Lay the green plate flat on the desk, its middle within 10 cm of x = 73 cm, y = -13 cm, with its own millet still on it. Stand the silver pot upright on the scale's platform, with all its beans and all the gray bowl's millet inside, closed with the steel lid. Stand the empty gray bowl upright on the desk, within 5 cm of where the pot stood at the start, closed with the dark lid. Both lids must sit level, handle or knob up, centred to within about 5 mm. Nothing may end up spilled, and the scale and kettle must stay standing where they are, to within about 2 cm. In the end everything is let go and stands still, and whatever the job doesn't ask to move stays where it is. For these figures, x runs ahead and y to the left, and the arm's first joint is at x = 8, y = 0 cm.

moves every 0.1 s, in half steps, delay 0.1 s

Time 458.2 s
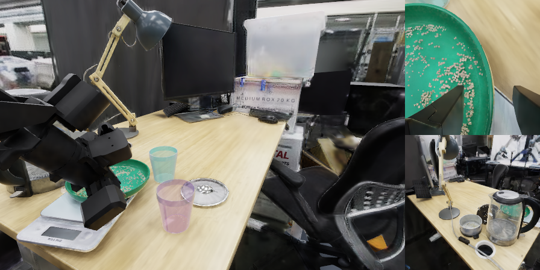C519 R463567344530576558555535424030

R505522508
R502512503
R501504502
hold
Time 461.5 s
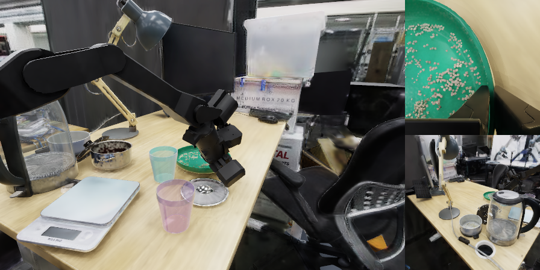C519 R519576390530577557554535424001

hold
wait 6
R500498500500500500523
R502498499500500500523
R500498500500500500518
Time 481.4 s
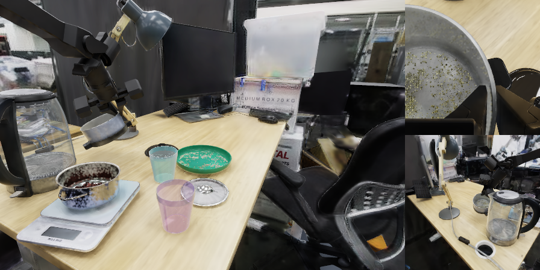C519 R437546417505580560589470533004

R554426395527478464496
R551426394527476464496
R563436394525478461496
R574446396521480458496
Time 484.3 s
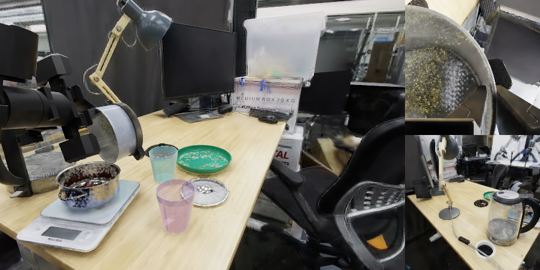C519 R443529364517524596462412529004

R473508484505490463496
R473510484505492463496
R473514484505492463496
R475516483508492464496
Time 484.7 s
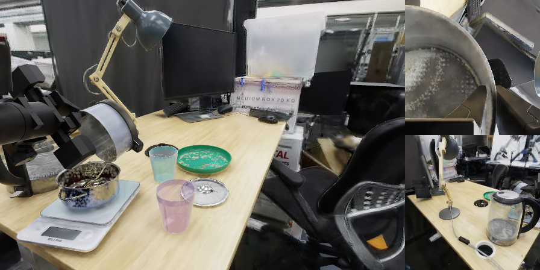C519 R438530361515516598439424522004

R478516483508494464496
R480518484508496464496
R481518486507496462496
R483520485507498462496
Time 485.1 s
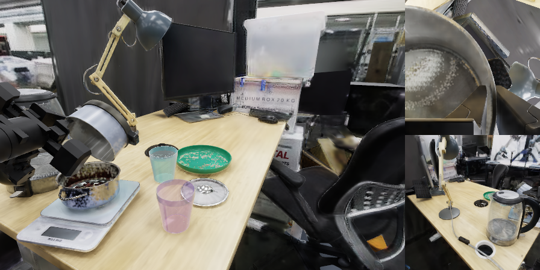C519 R433534358513507599421440514004

R489510490505498478496
R498504497503500493496
R500500500
hold
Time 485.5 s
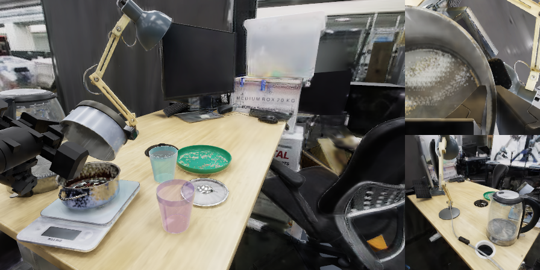C519 R432535357512502599414451512004

hold
hold
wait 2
R514486515498502508496
R527468531497504518496
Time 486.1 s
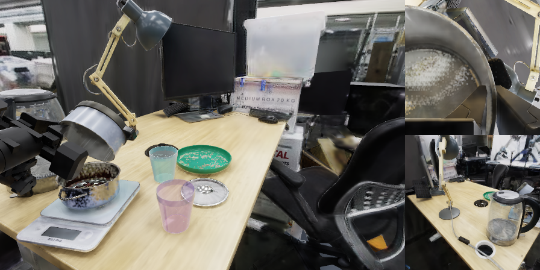C519 R432535357512502599414451512004

R536452560500508557496
R538450578501512592496
R534460583509514611496
R528478577511518614496
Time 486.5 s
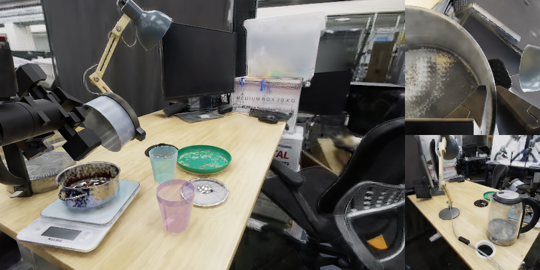C519 R438527369517509598445418517004

R522498569513522613496
R522508564512524616496
R525528550504530611496
R527538542497534606496
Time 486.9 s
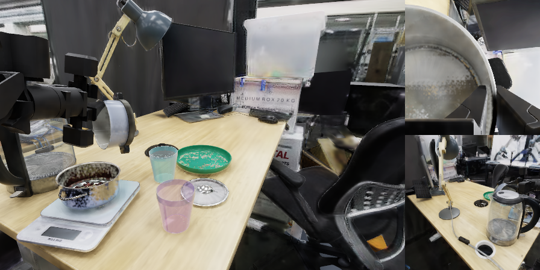C519 R443527383524518595523404513004

R527554528490540599496
R527560521484542593496
R527568513479546587496
R527572509477550579496
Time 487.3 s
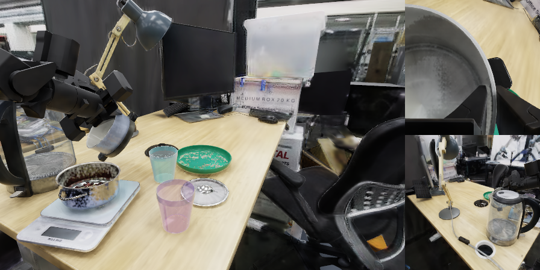C519 R449538388530545584581441503004

R522578512479558575496
R517582515478564573496
R510582515482572568496
R504582514486578564496
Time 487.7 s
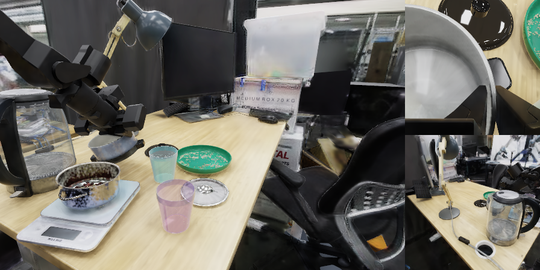C519 R454552390531570564595481475004

R500574507492558540496
R498564501497534521496
R500536500499512506496
R498512501
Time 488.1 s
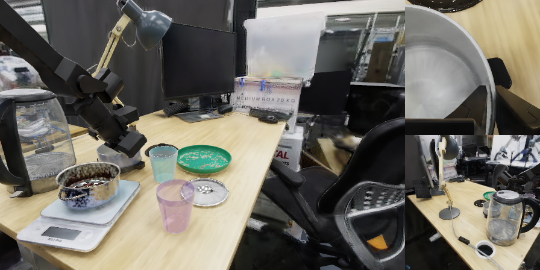C519 R454568390530583546579505439003

hold
hold
hold
R499502498498500501520
R499502498498500501520
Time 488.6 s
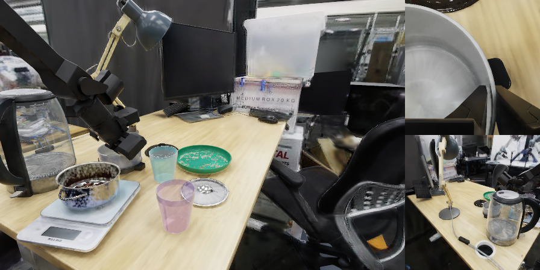C519 R454569391531583546578505438005

R502502499500500500517
R502500499
R497484495
R495470492
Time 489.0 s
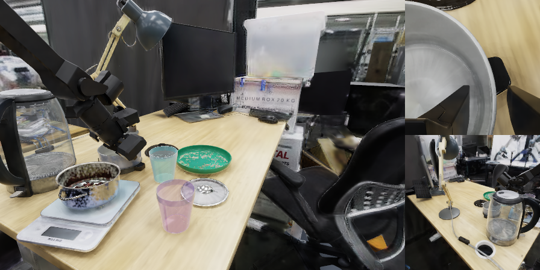C519 R454569390531584546578505438023

R492446488
R489430486
R488422484
R489422486
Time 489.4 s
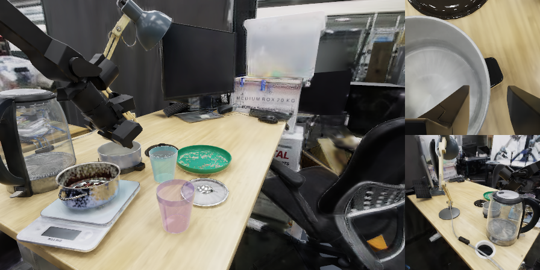C519 R452558388531584546579505438023

R495454492
R498484497
hold
hold
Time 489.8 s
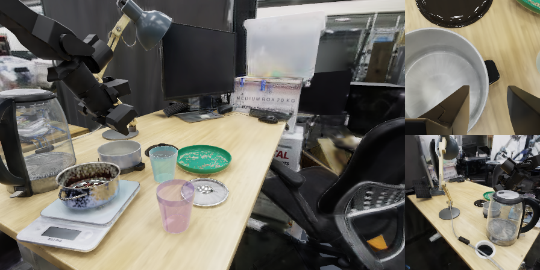C519 R451550387531583546579505438023

hold
R510496520
R517492539501498497500
R531502571504496495509
R542514592506496494509
R547524608506494491518
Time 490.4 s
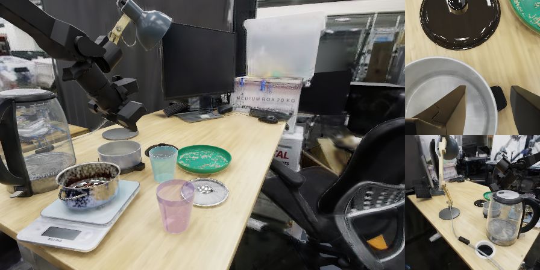C519 R456550397532582547579504439031

R551524614506494491512
R547534603506494491512
R542544589505496492500
R530556559
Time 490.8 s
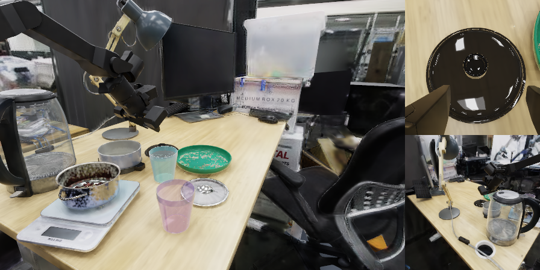C519 R465557418534578552582502443049

R523560535
R516556521
R513550520
R510534515
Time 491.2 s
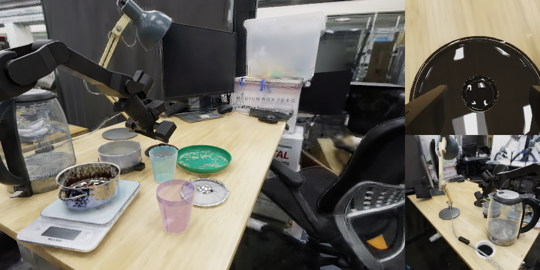C519 R470570425535578552582501443051

R505520511
R502510506
hold
hold
